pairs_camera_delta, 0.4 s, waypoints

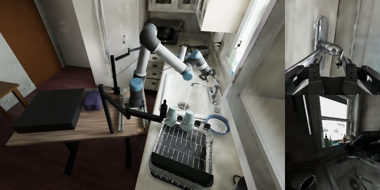R 592 -138 1206, 64 61 47, 77 -45 -46, 42. Camera 877, 0 -76 -66

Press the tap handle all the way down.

position x=-4 y=+2 z=+0 rotation rx=-0.1 ry=+0.1 rz=+0.0 grip=+1
